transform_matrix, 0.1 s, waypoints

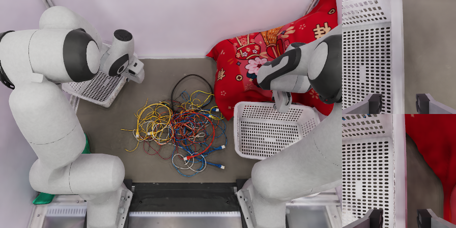R 371 -409 128, -19 -1 -98, 97 -14 -18, 37. L 529 286 122, 9 22 -97, -39 -89 -23, 38. Camera -159 29 961, 49 2 -87, 0 -100 -3
right matrix: 0.131 0.973 -0.188 0.371 0.991 -0.136 -0.012 -0.409 -0.037 -0.185 -0.982 0.128; gripper: 0.037
left matrix: 0.918 -0.385 0.091 0.529 -0.396 -0.893 0.215 0.286 -0.002 -0.233 -0.972 0.122; gripper: 0.038

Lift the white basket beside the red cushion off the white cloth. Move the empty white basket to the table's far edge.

right matrix: 0.133 0.975 -0.177 0.369 0.990 -0.137 -0.011 -0.408 -0.035 -0.174 -0.984 0.116; gripper: 0.039
left matrix: 0.922 -0.376 0.093 0.532 -0.387 -0.895 0.220 0.289 0.001 -0.239 -0.971 0.110; gripper: 0.039
